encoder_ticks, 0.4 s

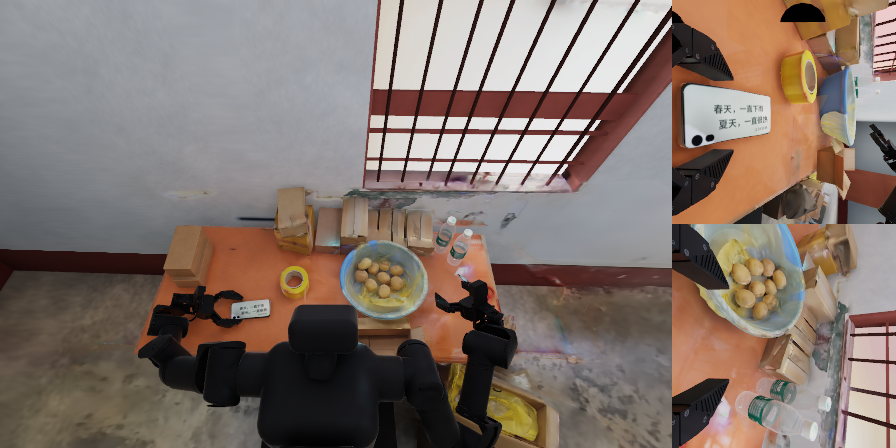R joints 27 -21 -49 -134 -10 52 63, 374 -433 175, 74 35 -58, 41 -91 -3, 108. L joints -18 52 -34 -41 39 -41 -88, 346 344 15, 11 -88 -46, -99 -12 0, 89. Camera -191 -43 1388, 57 1 -82, 1 -100 -1
2353,1810,1494,522,1932,2641,2759,108,1840,2635,1662,1587,2488,1578,1051,89

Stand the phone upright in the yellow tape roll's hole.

2353,1810,1494,522,1932,2641,2759,108,1838,2631,1662,1591,2486,1576,1051,32
